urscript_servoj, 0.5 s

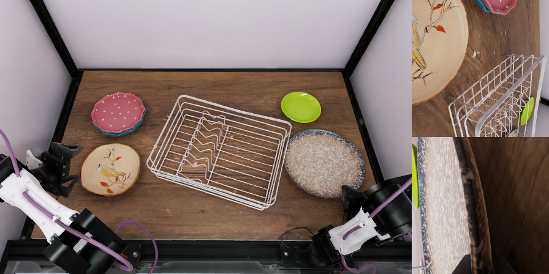R joints -71 93 10 20 -61 23, 202 -438 19, 90 8 -44, -42 -17 -89, 9. L joints 55 59 51 -73 51 -14, 201 366 208, 70 -35 -63, 57 -26 78, 87. Camera -178 7 935, 54 1 -84, 0 -100 -1
servoj([-1.2384, 1.6178, 0.1674, 0.3429, -1.0657, 0.3933]) # right
rq_move(230) # right
servoj([0.9601, 1.0225, 0.8977, -1.2686, 0.8852, -0.2526]) # left
rq_move(2) # left

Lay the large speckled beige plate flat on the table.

servoj([-1.2248, 1.5493, 0.1618, 0.2735, -0.9789, 0.4134]) # right
rq_move(163) # right
rq_move(0) # left
